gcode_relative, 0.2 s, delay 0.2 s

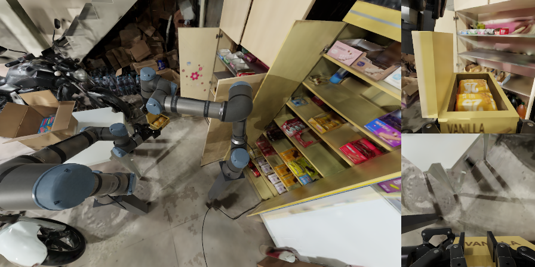R 398 134 500, 13 19 -97, 74 -67 -4, 35. L 348 91 405, 72 -66 -22, -67 -74 0, 79. Camera -324 -13 1188, 57 -20 -80, -21 -97 10

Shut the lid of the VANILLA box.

T1 G91 G1 X-6.5 Y-7.3 Z-1.5 A0.0 B0.0 C0.0 S34.7
T2 G91 G1 X0.0 Y0.0 Z0.0 A0.0 B0.0 C0.0 S61.2
